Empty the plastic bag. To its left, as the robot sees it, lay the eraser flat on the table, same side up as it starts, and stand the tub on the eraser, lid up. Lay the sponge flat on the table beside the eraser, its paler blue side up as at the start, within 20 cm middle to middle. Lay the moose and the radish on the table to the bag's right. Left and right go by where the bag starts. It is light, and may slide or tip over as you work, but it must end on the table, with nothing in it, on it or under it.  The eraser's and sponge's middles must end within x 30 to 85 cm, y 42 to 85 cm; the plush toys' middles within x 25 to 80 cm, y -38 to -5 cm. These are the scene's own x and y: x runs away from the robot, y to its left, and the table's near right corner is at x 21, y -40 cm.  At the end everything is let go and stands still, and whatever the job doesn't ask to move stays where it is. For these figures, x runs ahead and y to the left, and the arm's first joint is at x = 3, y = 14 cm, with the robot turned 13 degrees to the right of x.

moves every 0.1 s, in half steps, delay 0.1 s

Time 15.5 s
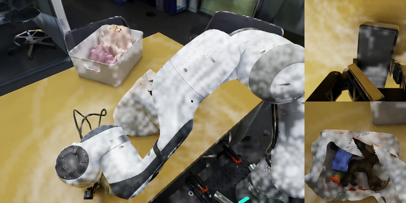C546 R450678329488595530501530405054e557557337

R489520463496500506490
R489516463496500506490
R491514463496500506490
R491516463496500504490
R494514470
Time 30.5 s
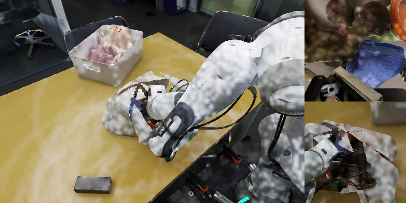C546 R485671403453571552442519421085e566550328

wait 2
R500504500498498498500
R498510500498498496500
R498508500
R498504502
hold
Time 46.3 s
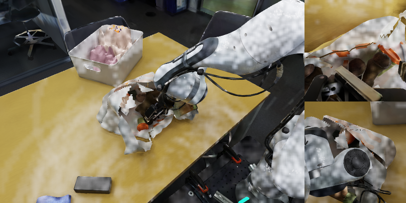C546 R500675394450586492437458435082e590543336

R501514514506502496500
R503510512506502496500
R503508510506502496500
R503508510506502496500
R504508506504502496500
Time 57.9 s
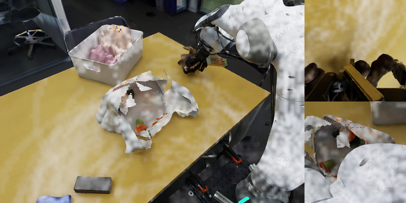C546 R553672480451587510419459458064e583558368

R498524506
R498514506
R498508504
R498502504
R498498504
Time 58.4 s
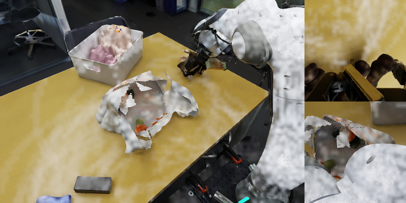C546 R553676480451587510419459458063e582559371

R498496504
R496498504
hold
hold
hold
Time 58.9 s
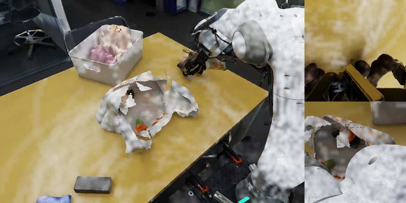C546 R553676480450586511419459457063e582560371

hold
hold
hold
hold
R502496498500500500518
R502494498500500500518
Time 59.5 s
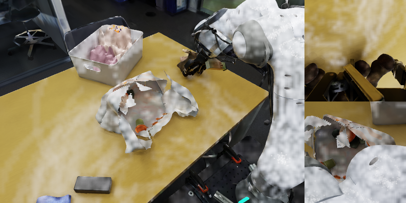C546 R553676481450586511419459457063e582560371

R504490496500500500518
R506488496500500500512
R504474494
R504460494
R503426492
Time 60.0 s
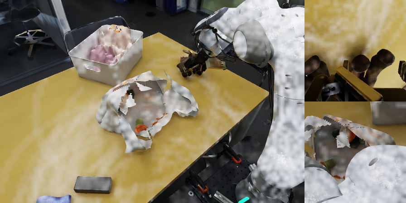C546 R553675481450586512420459457082e583559370

R503398488
R502360474496504500500
R501332462494508502500
R498318442492510501500
R497314426492512503500
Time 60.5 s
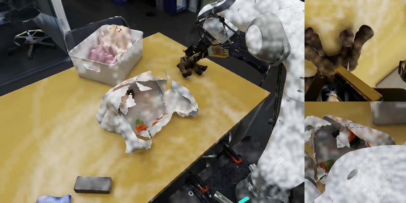C546 R552653483450585516419460457082e588553362

R490334391492512501500
R484354362490512499500
R474392326490510497500
R466420303490510495500
R459448289492510493500
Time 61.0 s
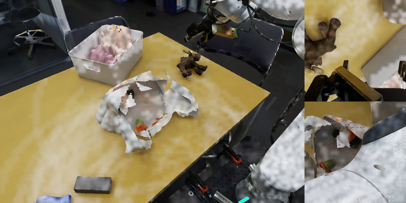C546 R548621469450585519417460462082e602543341

R457464286497510492500
R455486286499512492500
R457502288501512492500
R461528297503514490500
R462546303503516490500
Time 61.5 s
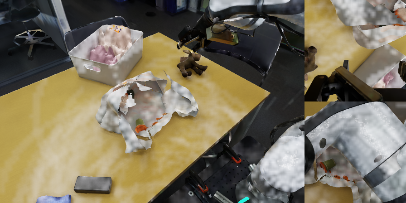C546 R535611433454587520414462466082e617543314

R463568313505518490500
R463580321507518490500
R464588329507518490500
R464590335509520491500
R456598354506518494500
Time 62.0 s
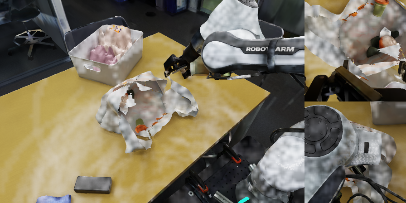C546 R522621399460588525410467471082e625549294

R447604372506518496500
R440620421502516502500
R432634465498514504500
R430642499494514504500
R423648514490512503500
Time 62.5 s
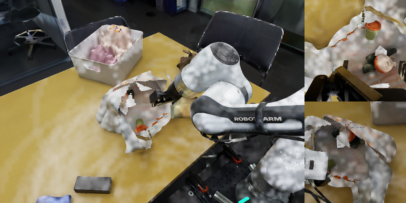C546 R510639381463586535408470475082e621551289

R423640516488514501500
R423630512488512499500
R431600505488510499500
R440574502490508501500
R458544499492506501500
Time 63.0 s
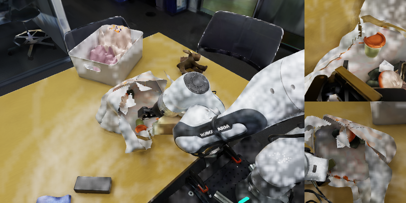C546 R498662383464587535407469482082e598543304

R476524500494506502500
R486510499494504500500
R492506497
R496504498
R498506498
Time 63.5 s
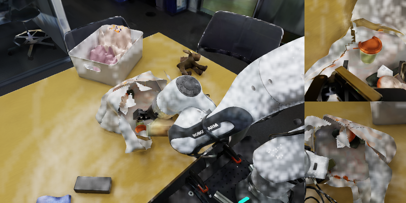C546 R495664383464587534407468483082e593543309

R500508498
R502506500
R502504500
hold
hold
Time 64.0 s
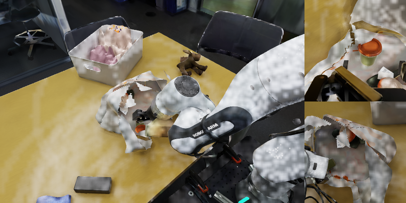C546 R495665383464587533407468485082e592543310

hold
hold
hold
hold
hold
R494512506500500500480
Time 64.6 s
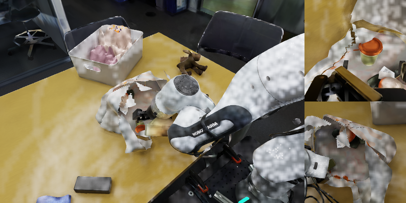C546 R495665383465588533406468485082e592543311

R487526511500500502480
R476546522498500502483
R464560531496500504493
R460558529494500506500
R456550523491500507500e440510586
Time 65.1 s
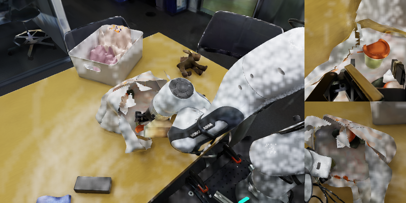C546 R494671386468589534405471485062e586543315

R457542517493500510500
R459536513495500510500
R463532509497500510500
R467532508497500508500
R476522504500500506500
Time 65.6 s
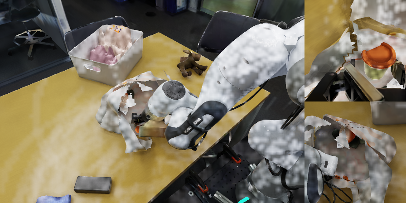C546 R490679390467589530406470486062e577545326

R484512505
R488504501
R492504499
R492504497
R492504497
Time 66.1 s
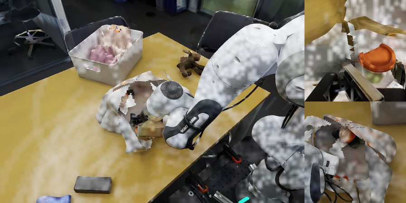C546 R488681391466589529406469487062e575546328

R494504500
R498504502
R500504502
R502504500
R504504500
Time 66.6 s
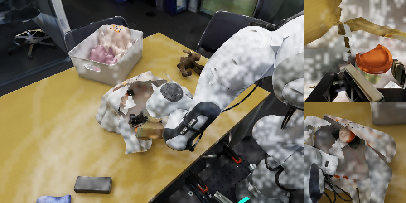C546 R487681391464588530407467486062e573547328

R504504498
R506504498
R506504498
R506504498
R506504500500500500460
R504502500500500500460
R504502500500500500460
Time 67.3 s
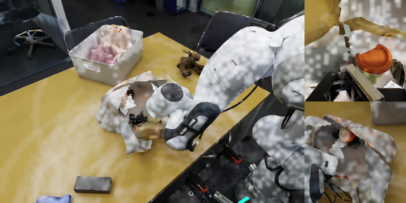C546 R487681391464588531407467486050e573547328

R502502500500500500460
R500500500500500500460
R500500500500500500460
R504486494500500500460
R511474489
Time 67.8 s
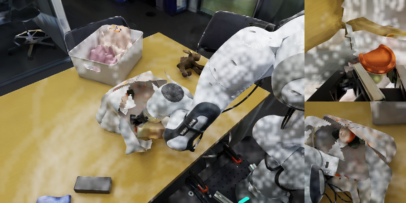C546 R487681391464588531407467486042e574547327

R517454481
R516440473
R523418464496502500490e599474441
R532400452492506499490e620476414
R552380444492510499490e647484380
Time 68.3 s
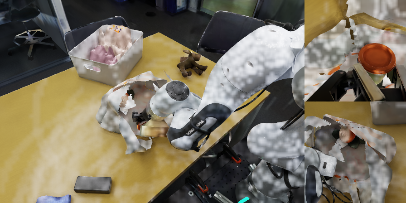C546 R490674390464587534407467486042e580545321

R569356437492510499490e676496346
R592330426494506498490e710516317
R608308416492502495490e741538299
R614292398489482485490e750556312
R613290386484464475490e734566346
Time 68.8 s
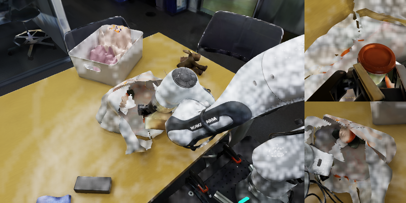C546 R499658387470589534405471491042e596544306

R600324391484454469490
R581366408482452467490
R555422438484460471490
R537458461484466473490
R522490479485476479490
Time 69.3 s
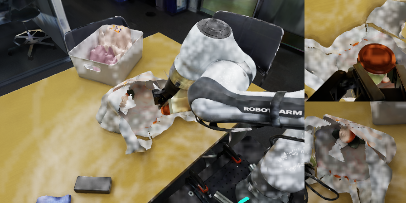C546 R514627371477594525405484472042e626554285

R513504489487484483490
R507512492489488487490
R505514492489490489490
R503514492489490489490
R503512492489490491490
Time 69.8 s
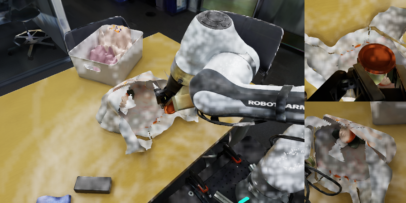C546 R516625370480596522406488468042e626554286

R500508494490492493490
R498506496492496495490
R498502496
hold
hold
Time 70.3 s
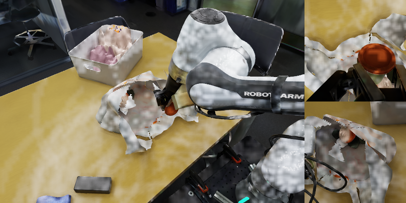C546 R516626369483597517407490465042e625552289

hold
hold
hold
R504500500
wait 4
R504502500
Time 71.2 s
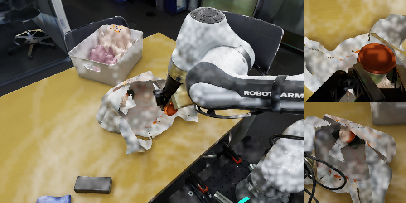C546 R515626369483597517407490465042e625552289

R504504500
R504504500
R502504500
hold
hold
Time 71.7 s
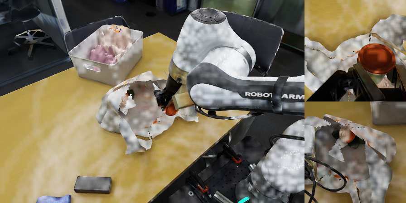C546 R516626369483597517407490465042e625552289

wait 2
R488498493494504506490
R479498482487508511490
R459496463470514522490
R442494446456520531490
R419492426441528542490
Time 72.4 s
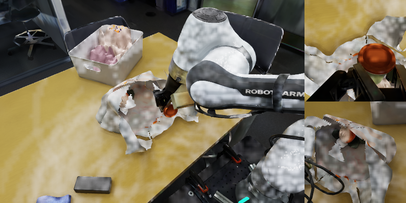C546 R514626366479597512406483471042e626552290

R402494415428532549490
R390496408422538555490
R386500408418542554490
R382512411416550548490
R380520417417556542490
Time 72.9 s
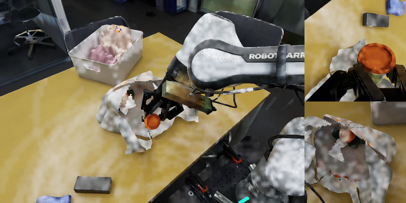C546 R497624349448583478415448506042e628549297

R377536425418564530490
R375548433418570518490
R372562443419574506490
R367574448420576496490
R361580454423574488490
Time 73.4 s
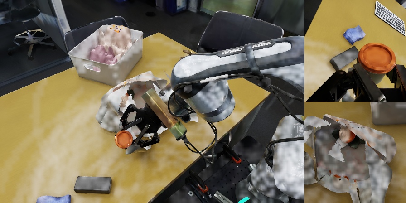C546 R476628334422554469441451564042e621545310

R353584457423574486490
R358602464431568485490
R366622470439560486490
R395650484459542487490
R418668498475528488490
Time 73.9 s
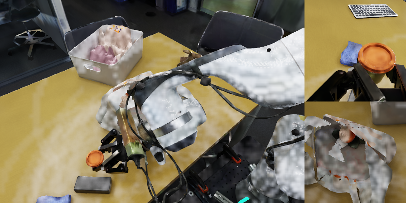C546 R454643322413545481476494597042e594542320

R443658510487516489490
R457636511492510493490
R469602510496506496490
R477576508
R483556507
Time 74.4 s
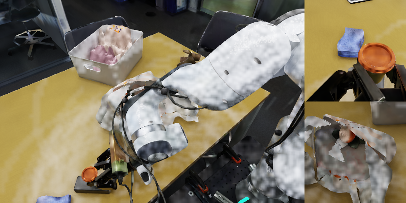C546 R448665322414547483481500598042e574547329

R487548507
R489536507
R491528507
R493522508
R493518508
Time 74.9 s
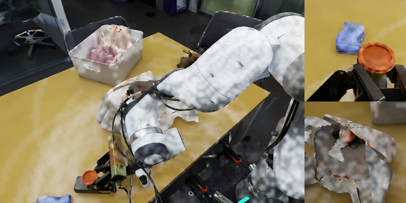C546 R447669322414547483481500598042e570549332

R495518508
R496516506
R496514504
R498508500
hold
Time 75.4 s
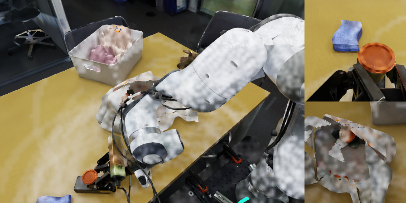C546 R447671324413548485483500598042e568549332

hold
R502500496
R502500496
R502500496
hold
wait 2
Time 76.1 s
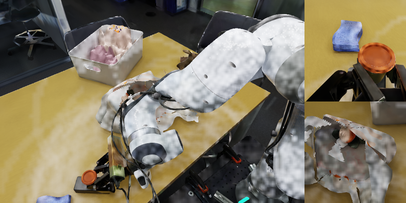C546 R446671323413548485482500598042e568550333

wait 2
R504500502500500500540
R506498502500500500540
R508496503500500500540
R512496503500500500539
R520482503500500500530
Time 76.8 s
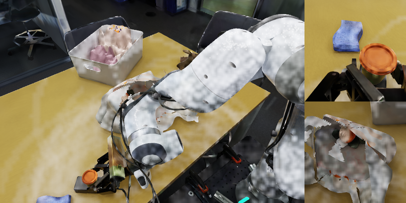C546 R446671323413548484482500598067e568549332

R528468506500500500520
R543438509502500500511
R559412512504498502500
R575380517515488509500
R589360520527480516500
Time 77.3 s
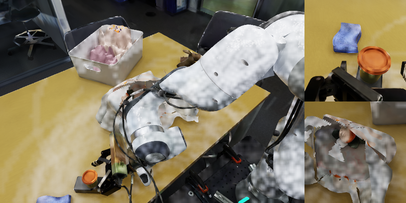C546 R449666324413547485482498598088e574547330

R604342530540470523500
R618332539552464530500
R629340541562454527500
R639352540571448521500
R644390534578444508500
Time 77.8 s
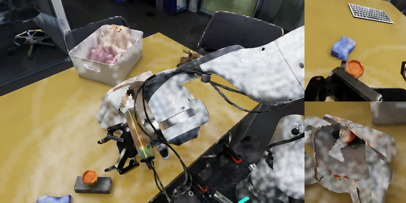C546 R462639331411541479463465586088e602542318

R640420526580444498500e692546430
R637448518581446490500e669558432
R633464514581446486500
R631474515582448482500
R631480523584450478500
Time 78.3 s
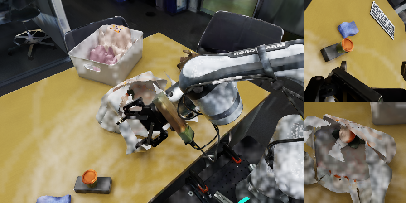C546 R482624338421556475439431538088e630548306

R631490546586458470500
R630500566589464464500
R626516589590478454500
R621530607590488446500
R613546624591498438500
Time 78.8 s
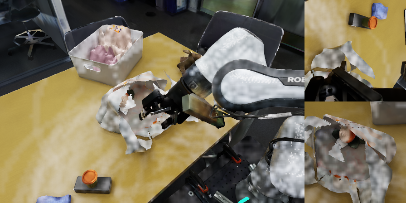C546 R501619347437577492425437481088e643560291

R608554636591506434500
R582576638587512440500e404536387
R556592636582516448500e383520403
R517610624573516461500
R488624609562514470500
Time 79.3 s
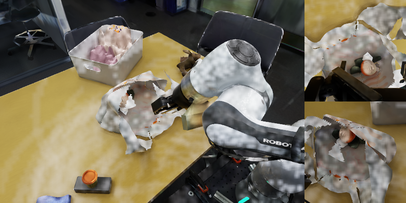C546 R513630370465584542410483460088e628565273

R463634594552512480500
R446638584545510483500
R434636583537504487500
R428630583533498486500
R424610585525490488500
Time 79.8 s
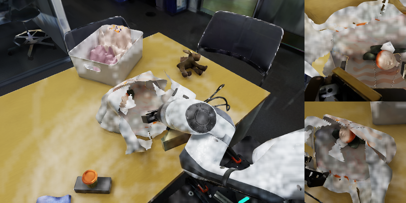C546 R505649383473569567408502461088e600564268

R420592584517482489500
R420574584511474489500
R420564584505468488500
R420558582503464488500
R422554581501462488500
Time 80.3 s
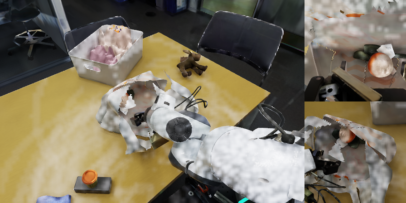C546 R491662398467561572414513450088e566567278

R435546565499466490500
R448540548497472490500
R466530526497482492500
R477524506494488494500
R486522495494492496500
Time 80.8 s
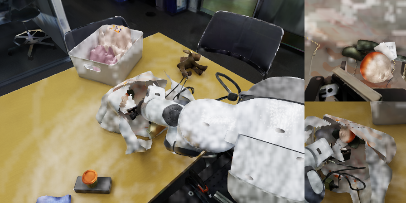C546 R482666410458561567424517437088e551567295

R495524492496494496500
R498524494496496496500
R502524498496496496500
R502520500496496496500
R502512504
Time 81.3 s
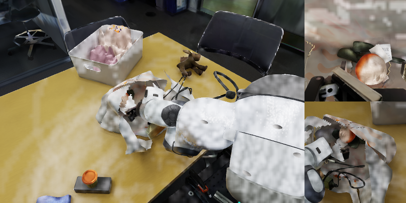C546 R481668408457562566426517435088e550566296

R500504504
hold
hold
R498500496
hold
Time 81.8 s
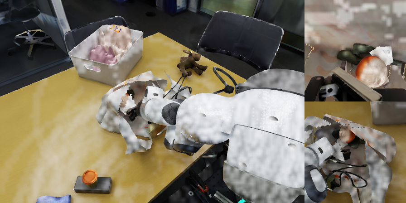C546 R481669409457563565426517434088e550566299

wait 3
R487502511
R472502522
R449504542498500498500
R434506559496498498500
R431508565
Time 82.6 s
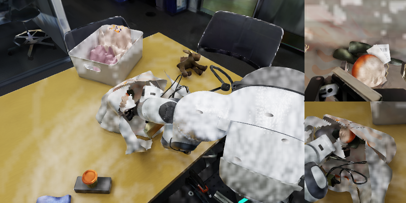C546 R476669410456563564427516433088e548566302

R437508564494500498500
R448512554
R457516545
R465516538494500500500
R472518532
